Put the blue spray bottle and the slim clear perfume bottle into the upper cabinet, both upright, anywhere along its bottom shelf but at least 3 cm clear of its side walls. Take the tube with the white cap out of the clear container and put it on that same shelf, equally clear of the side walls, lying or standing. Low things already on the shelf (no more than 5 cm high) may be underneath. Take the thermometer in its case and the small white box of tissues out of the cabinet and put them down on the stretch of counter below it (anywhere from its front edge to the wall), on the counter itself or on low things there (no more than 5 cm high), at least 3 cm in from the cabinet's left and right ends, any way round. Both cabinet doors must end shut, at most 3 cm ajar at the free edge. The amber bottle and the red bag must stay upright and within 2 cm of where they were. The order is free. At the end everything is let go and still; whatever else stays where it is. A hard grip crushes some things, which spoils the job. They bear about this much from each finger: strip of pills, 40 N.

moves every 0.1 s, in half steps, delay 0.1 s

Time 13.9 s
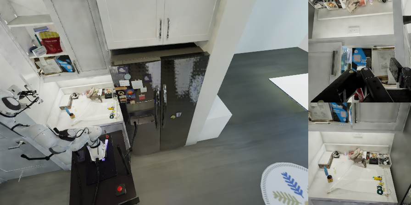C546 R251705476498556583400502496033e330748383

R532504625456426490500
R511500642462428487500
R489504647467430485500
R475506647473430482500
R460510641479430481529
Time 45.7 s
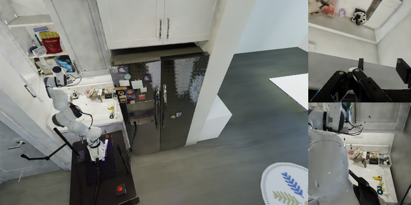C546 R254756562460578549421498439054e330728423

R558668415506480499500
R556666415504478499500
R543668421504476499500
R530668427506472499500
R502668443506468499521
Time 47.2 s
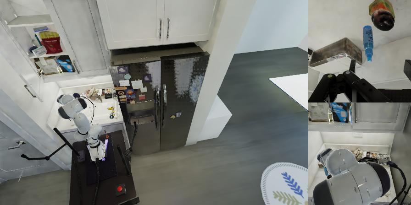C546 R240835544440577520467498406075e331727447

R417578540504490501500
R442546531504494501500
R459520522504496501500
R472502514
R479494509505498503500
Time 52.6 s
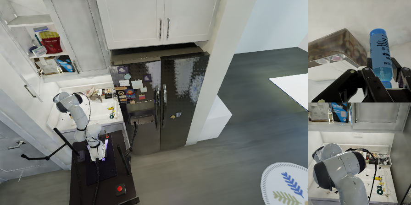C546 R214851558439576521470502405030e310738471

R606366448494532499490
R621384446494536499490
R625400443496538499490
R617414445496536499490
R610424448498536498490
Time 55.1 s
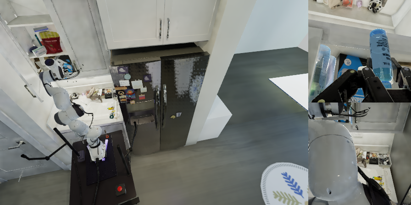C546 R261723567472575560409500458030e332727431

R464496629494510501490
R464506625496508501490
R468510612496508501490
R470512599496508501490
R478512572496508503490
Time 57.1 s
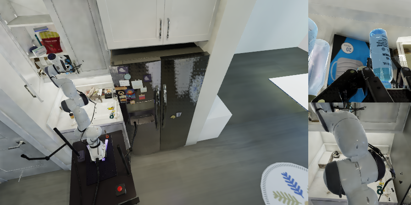C546 R251730596475577559408499462030e328731464

R506498497
R506498497
R506498499
hold
hold
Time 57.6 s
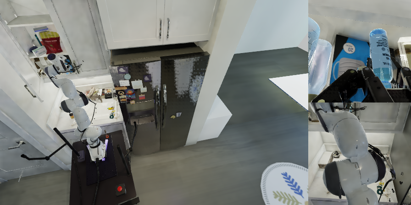C546 R252730595476576560407499463030e328730463

hold
hold
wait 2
R498500500500498500518
R498500500500498500518
R498500500500498500518
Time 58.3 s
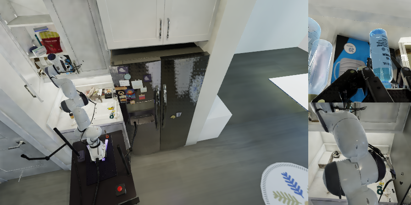C546 R252730595476576560407499463033e328730463

R498500498500498500511
hold
hold
hold
hold
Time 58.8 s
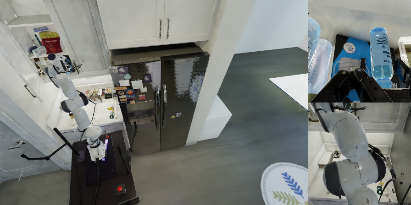C546 R252730595476576560407500463048e328730463

hold
hold
hold
hold
R509496480
R518492459
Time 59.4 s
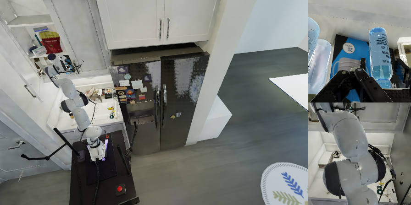C546 R252730595475576559408499462048e328730462

R534484426
R546478400
R544464388497504508536
R540452383493504519536
R519438406485506539533
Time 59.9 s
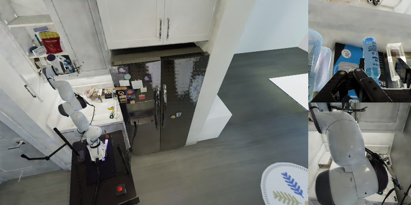C546 R254725582470576558408494461056e330727450

R501432427480504554524
R481428456477504562515
R466428475473502567506
R454426487472502569500
R444420490472502573500
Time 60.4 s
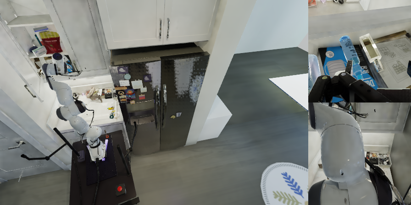C546 R253712570445567550417458465084e332726439

R438414493472502573500
R436414493471502575500
R436416493471502575500
R437418495470500573500
R435418495468500573500
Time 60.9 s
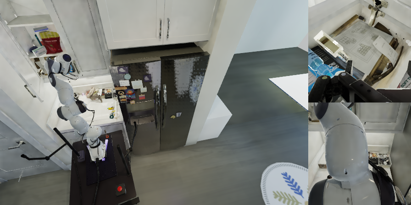C546 R244696568419540543447419475084e333726440

R431416498466500572500
R426418505465500568500
R421420512467500561500
R423432515471498549500
R428438519474496540500
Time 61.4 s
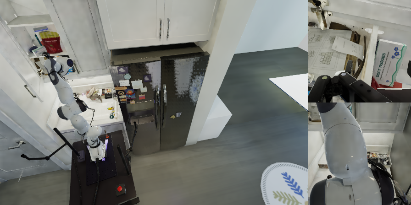C546 R234682568409509541486401491084e333726442

R446452516482494527500
R462464514488494516500
R471474510491494509500
R477478505493494507500
R476480501495494507500
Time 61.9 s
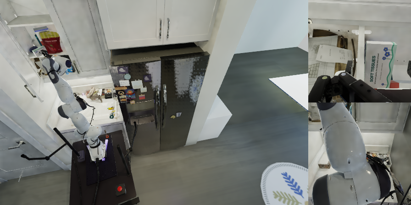C546 R229677570409501541498400498084e331726447

R476484500497494505500
R480486501497494505500
R486490502
R494494503
hold
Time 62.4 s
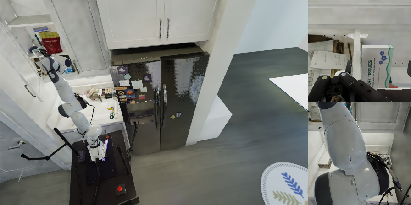C546 R225675570408499539501400500084e330727449

hold
R504502497
R504504497
R502506498
R502506498
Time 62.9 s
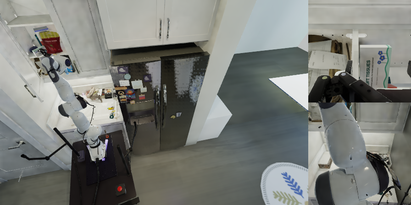C546 R225674571408499538502400500084e330727450

R501504496
R501504496
R501504496
R502504498
R481502507
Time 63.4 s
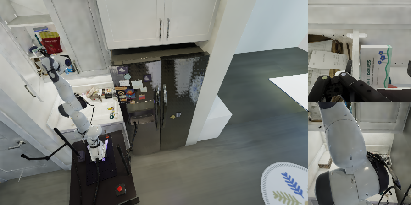C546 R225675571408499538501400500084e330727451

R460498516
R443496524
R434490534
R437486539
R441482541503502506500
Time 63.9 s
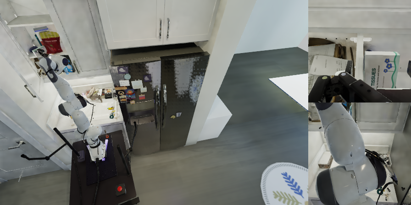C546 R219677571407503538498400501084e328728455

R453480535503502508500
R462478530501502508500
R470478527501502508500
R473478524501502508500
R475478522503502508500
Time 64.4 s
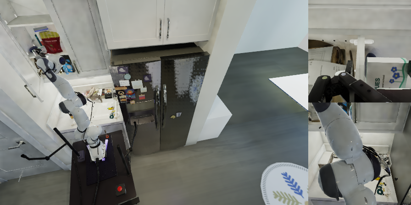C546 R211677575408503538497400501084e324731462

R475480522503502508500
R481482519501502508500
R486482516501502508500
R492482513501502508500
R496482511503502508500
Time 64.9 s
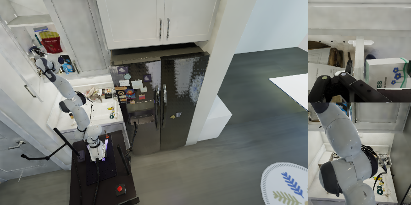C546 R208676577408503538497400501084e322732466

R497484510503502508500
R497484508503502508500
R497488508
R499492506
R501496504
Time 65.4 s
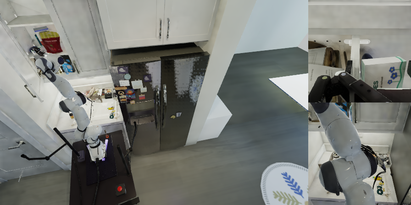C546 R207675578408500539500400501084e321733467

hold
hold
hold
hold
hold
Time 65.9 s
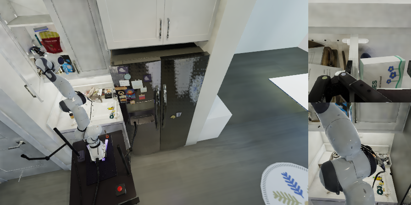C546 R207674578408499539501400500084e321733468

hold
R502498500498500500507
R502496498498500498507
R500496498498500498505
hold
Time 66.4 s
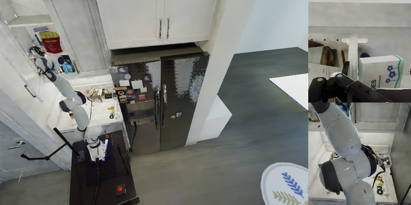C546 R207674578408499539501400499092e321733468

hold
hold
R498504500
R498504500
hold
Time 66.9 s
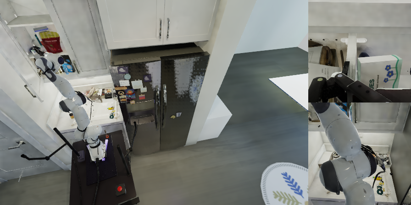C546 R208673578408499539501400500091e321733468

hold
hold
hold
hold
hold
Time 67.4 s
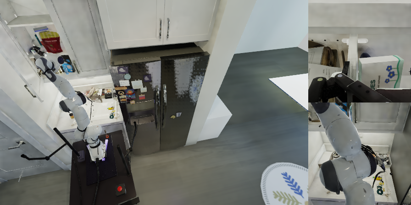C546 R207674578408500539500400501091e321734468

hold
R496500499
R492500497
R487500496
R485500496
R490500499
R494498501
R498498502500502502460
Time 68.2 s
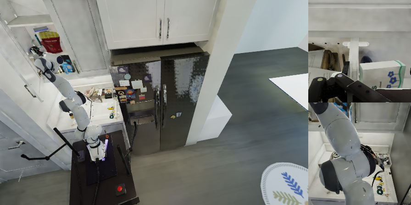C546 R205674577408501538499400501091e320734469

R498496502500502502460
R500496502502502502460
R500496502502502502460
R501500504500502502460
R501500504500502502460
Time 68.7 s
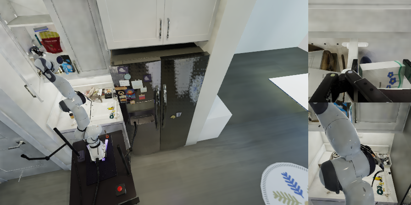C546 R205674577408501538500400501070e320734469

R500500502500500502460
hold
hold
hold
hold
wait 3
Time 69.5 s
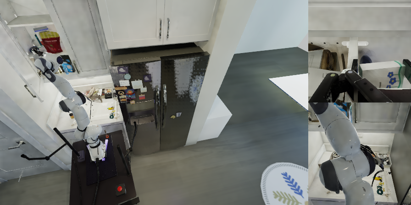C546 R205674578408500539500400501070e320734469

hold
R496490486
R494482475
R499478452
R507478434
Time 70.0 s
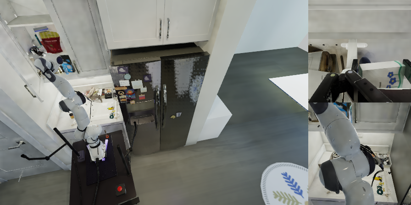C546 R204672576407499538501400500070e320733467

R519482410
R529492391
R554504387499504496490
R581516389499506494490
R625530401499508492490
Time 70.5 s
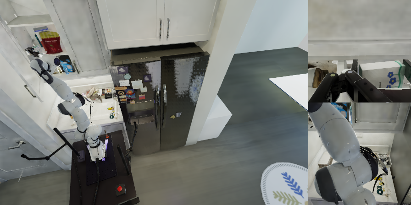C546 R206666561407496536505400499070e324730457

R658540406499508490490
R669572415492508485490
R668602419488506484490
R629652441481506479490
R594690462474506477490
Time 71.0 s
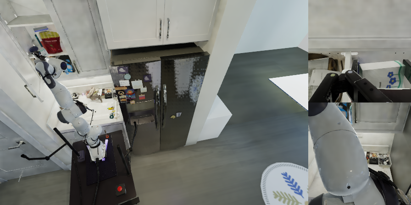C546 R230670548408499538502400501070e337726432

R562714479470506474490
R549720487470506474490
R545714491470506474490
R549708491470506474490
R551704491470506474490
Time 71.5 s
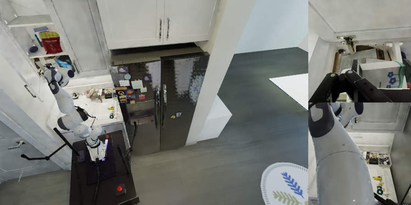C546 R239705547410517540490402518070e343728418

R551700491470506474490
R547700491468508474490
R544698494468508472490
R536696497468510472490
R528694500468512472490
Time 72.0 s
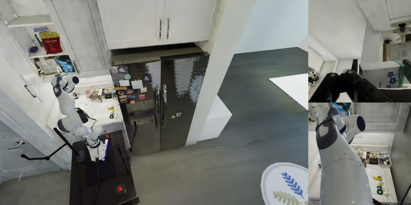C546 R245741548415535539478409535070e344729415

R519692507467516470490
R511692517467518470490
R503692524469520468490
R498692529469522468490
R495690533469522468490
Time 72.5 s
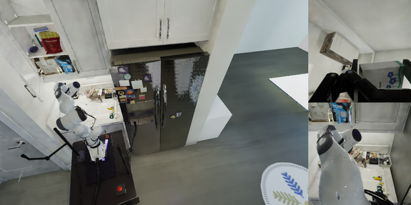C546 R247776550425555536468422553070e340728419

R493688535469522470490
R493686537469522470490
R492686540469522470490
R486670540472522472490
R480654543474522473490
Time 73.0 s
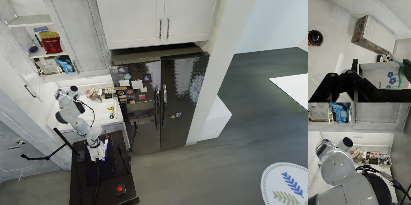C546 R245811554442575532462440570070e332726435

R472622544478520477490
R468598547481518481490
R466578545484518484490
R468566545484516486490
R466564545484518486490
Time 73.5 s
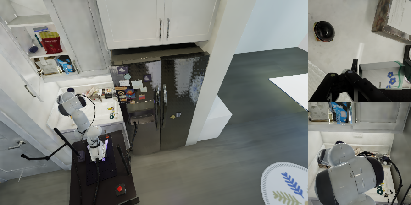C546 R241833559457586527462456581070e327729456

R464564546486518484490
R459572550483520480490
R453580551480522477490
R442586561478526473490
R433590568477528469490
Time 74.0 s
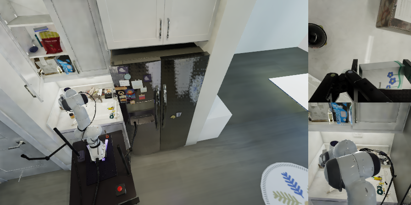C546 R235846566470593523466467588070e322736473

R432590575479530467490
R433588579481528466490
R443586577485524470490
R450586576488522475490
R467580567493516481490
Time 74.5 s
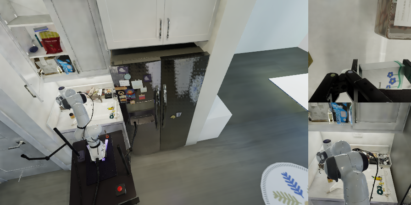C546 R224862574489599512475485596070e309751489

R482572559498512486490
R494554543501508490490
R500536530503506492490
R505522520503506492490
R506516515503506492490
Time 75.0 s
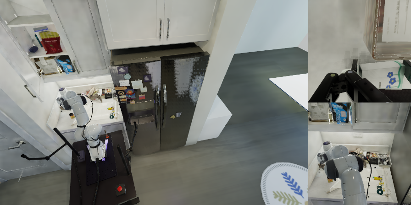C546 R220875581493599510478489597070e301765497

R506516511503506493490
R508518511503504493490
R508512511503504493490
R506506511505504493490
R506500511505504493490
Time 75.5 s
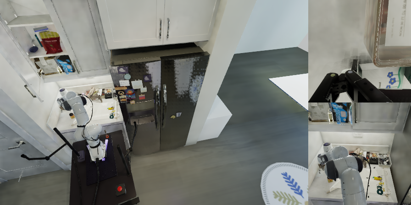C546 R220878581494599509479490597070e300767498

R506500511505504493490
R506500511503504495490
R508500511503504495490
R507498509503504495490
R505498505
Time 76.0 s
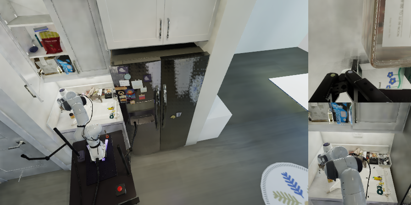C546 R220879582495599510479489597070e300768498

hold
hold
hold
hold
hold
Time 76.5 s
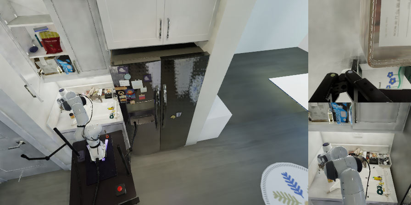C546 R220878583497599511480488597070e299768498

hold
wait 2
R500500498500500500518
R500500498500500500518
R500500498500500500518
R500500498500500500512
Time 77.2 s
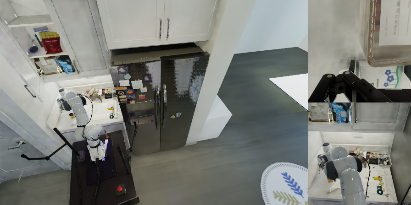C546 R220878583497599511480488597080e299768498

hold
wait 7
R502476498
R501452496
R513428490500500500460
R524408482498500500460
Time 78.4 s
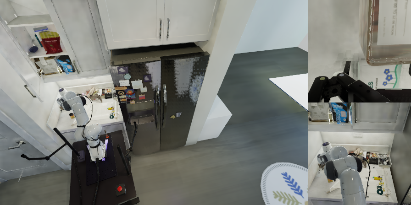C546 R220876583497599512481488597086e300766497

R564410468498502500460
R600420453494504501466
R646438448490514501475
R675450450488522502484
R688460458486530502493
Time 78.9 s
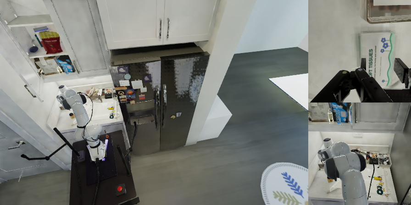C546 R232863582499599511485489598043e307755492

R691466464486536504500
R685472469486540504500
R682476473487542506500
R679480478489544506500
R675484481491544505500
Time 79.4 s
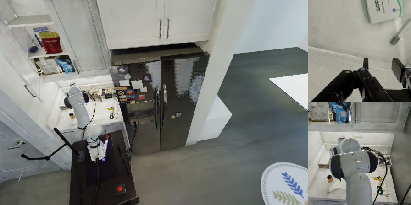C546 R270858581502600503513497599040e321743485

R672488485495544505500
R668490490497544505500
R665492494499546506500
R663494498501546506500
R662496505501546506500
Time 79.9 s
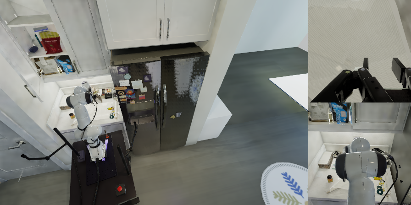C546 R301857582503600500537499593040e329738481

R659498509503546508500
R653498524505546507500
R649500539505544505500
R637500567507542503500
R625502595506538501500
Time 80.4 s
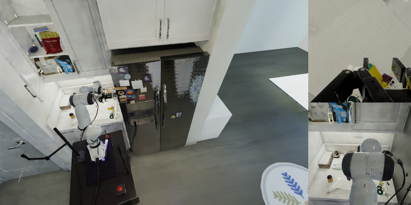C546 R334857586503600499562499578040e336738482

R605508626506534501500
R592514644504530499500
R578518650502528500500
R571518653502524500500
R559520641502522500500
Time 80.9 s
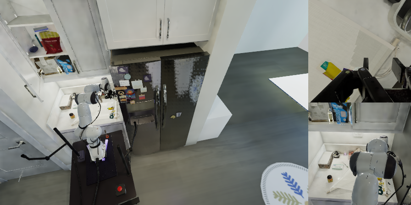C546 R355856605507600502577493564040e340747493

R553520630502518500500
R540526607502514502500
R529530589503510504500
R521536572501506504500
R515540559501504506500
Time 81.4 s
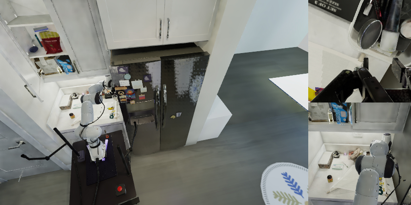C546 R364859623511599502582490556040e341763507

R509530545501502506500
R505520532501502508500
R501510522501502508500
R500504516501502508500
R500502512503502508500
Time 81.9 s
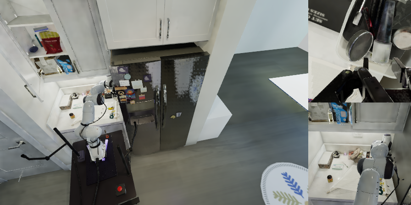C546 R365863628511599501583490555040e343771512

R499502510501502508500
R501504506501500506500
R501504504
R498504502
R494502501
